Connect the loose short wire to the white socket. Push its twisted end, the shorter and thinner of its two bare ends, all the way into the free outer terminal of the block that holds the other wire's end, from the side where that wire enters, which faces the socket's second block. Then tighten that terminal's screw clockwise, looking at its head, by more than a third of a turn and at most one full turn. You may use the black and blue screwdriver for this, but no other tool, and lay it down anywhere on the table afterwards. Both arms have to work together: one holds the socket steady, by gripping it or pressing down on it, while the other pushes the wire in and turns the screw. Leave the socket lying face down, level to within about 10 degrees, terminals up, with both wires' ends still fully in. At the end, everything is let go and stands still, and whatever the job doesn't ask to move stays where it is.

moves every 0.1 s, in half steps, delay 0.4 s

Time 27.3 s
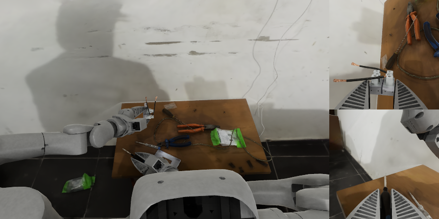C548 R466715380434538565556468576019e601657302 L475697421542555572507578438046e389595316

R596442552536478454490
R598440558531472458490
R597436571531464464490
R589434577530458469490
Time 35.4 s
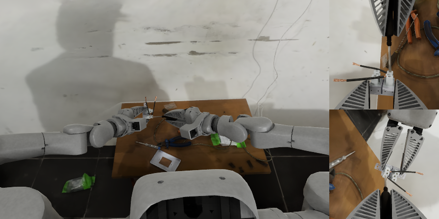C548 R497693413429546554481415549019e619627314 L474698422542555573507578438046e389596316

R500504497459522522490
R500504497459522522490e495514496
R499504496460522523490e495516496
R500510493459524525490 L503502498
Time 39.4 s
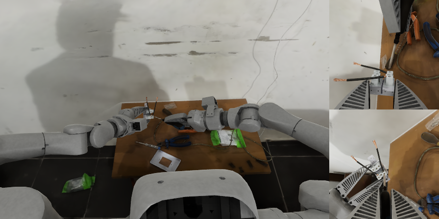C548 R498695407417546531553583519018e614636313 L475698421542555572507578437046e389596316

R502486513578460464490e508500487
R500484510578460464490e508504484
R500492503575460464490
R497492502575460464490
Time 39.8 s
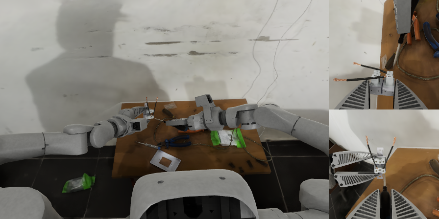C548 R499697408422552534558540571018e615635313 L475698421542555572507578437046e389596316

R498488504575460464490
R495484503577458463490
R496480505577460463490
R495480506577460463490
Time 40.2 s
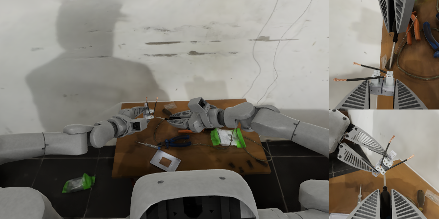C548 R500696411426553542537479591018e617634311 L475698421542555572507578437046e389596316

R493480505575460461490e502506489
R495482503575460461490e500508490
R494492495574460462490
R496500491541474478490
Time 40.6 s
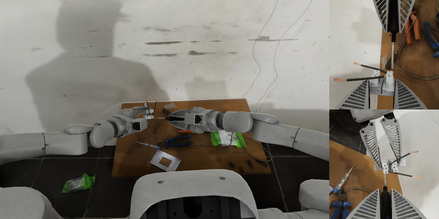C548 R500695413428549549498428569018e618634309 L475698421542555572507578437046e389596316

R498500494510492493490
hold
hold
hold
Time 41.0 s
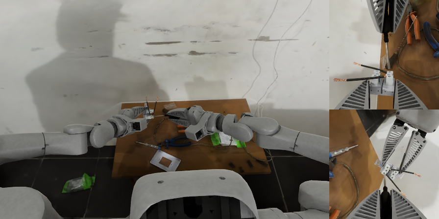C548 R499692413426542553466409526018e619635307 L475698421542555572507578437046e389596316

hold
hold
hold
hold
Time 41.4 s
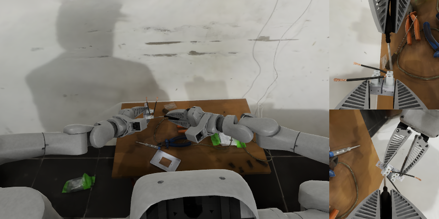C548 R499692413426542553466409525018e619635307 L475698421542555572507578437046e389596316

hold
R502502499503504500490
R502502499507508500490
R499506496504506502490
R498506497
R498504501
R497504502
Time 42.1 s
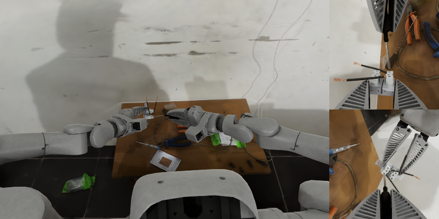C548 R500691414428541555466409524018e619635307 L475698421542555572507578437046e389596316

R496502501
R496500498
R497500500
hold
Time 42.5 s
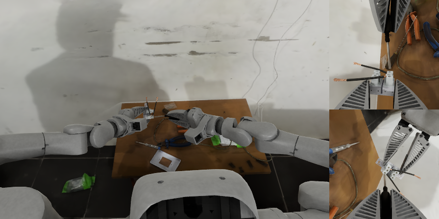C548 R500692414428541556467409524018e619635306 L475698421542555572507578437046e389596316

R496502501
R497504502500498503490
R497504502
R494502499
R492500499
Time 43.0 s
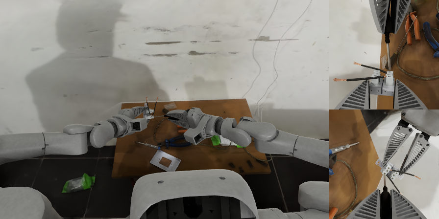C548 R499692414428541556467409524018e619636306 L475698421542555572507578437046e389596316

R493500500
R493500500
R493500500
R494500499
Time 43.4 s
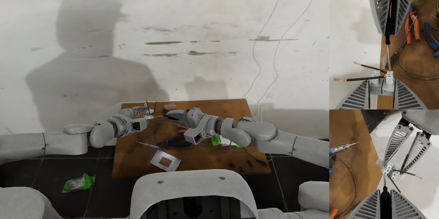C548 R499693414427540556468408524018e618636307 L475698421542555572507578437046e389596316

R496500501
R496500501 L503498498
R497498500 L503498498
L503498498
